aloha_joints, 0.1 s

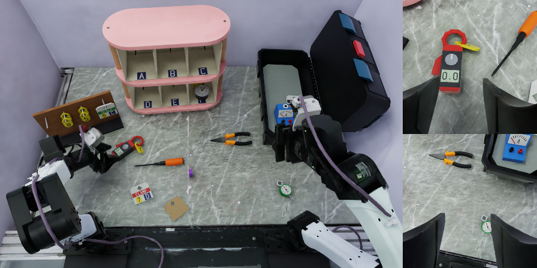R joints 28 44 65 -59 13 10, 202 -231 283, 80 16 -58, 20 -98 0, 54. L joints 26 76 26 -9 65 51, 281 284 83, 62 -70 -35, -74 -67 3, 51. Camera -185 13 961, 52 -3 -85, -2 -100 2
[0.462, 1.318, 0.460, -0.155, 1.126, 0.895, 0.59, 0.484, 0.775, 1.142, -1.038, 0.235, 0.170, 0.62]

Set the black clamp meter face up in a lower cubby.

[0.489, 1.343, 0.421, 0.015, 1.223, 0.861, 0.60, 0.484, 0.775, 1.142, -1.038, 0.235, 0.170, 0.63]
